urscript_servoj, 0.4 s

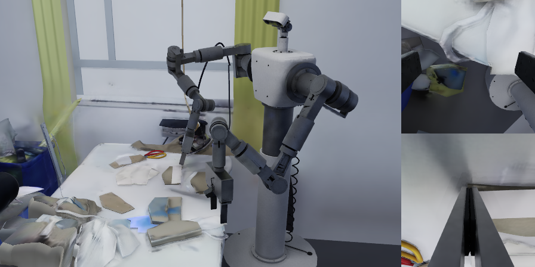R joints -7 88 -28 -102 -116 -74 130, 433 -186 28, 24 -9 -97, 36 93 0, 0. L joints -119 -88 106 -107 -13 135 -20, 479 422 87, -1 1 -100, -3 -100 -1, 94. Camera 978 1620 872, -32 -88 -34, -94 34 0
servoj([-0.1156, 1.5329, -0.4820, -1.7733, -2.0224, -1.2839, 2.2742]) # right
rq_move(255) # right
servoj([-2.0797, -1.5373, 1.8435, -1.8706, -0.2194, 2.3520, -0.3510]) # left
rq_move(1) # left

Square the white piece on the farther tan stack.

servoj([-0.0782, 1.5357, -0.4620, -1.7965, -1.9867, -1.3004, 2.2777]) # right
servoj([-2.0742, -1.5373, 1.8439, -1.8744, -0.2182, 2.3524, -0.3515]) # left
